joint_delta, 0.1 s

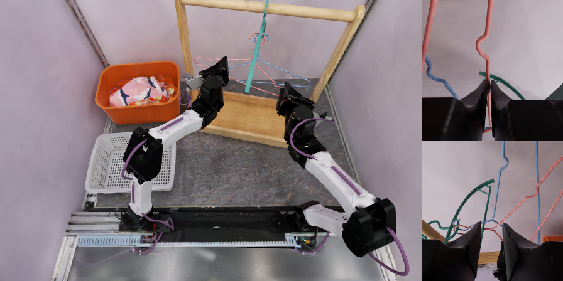R joints 20 63 46 16 34 104, 384 -226 344, 98 -22 -2, 4 24 -97, 28. L joints -40 113 92 27 -41 -97, 516 -10 357, 100 3 7, -7 18 98, 4. Camera -175 10 956, 50 3 -86, 1 -100 -3

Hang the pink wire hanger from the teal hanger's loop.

R500500500500500500499 L490514491547474503496
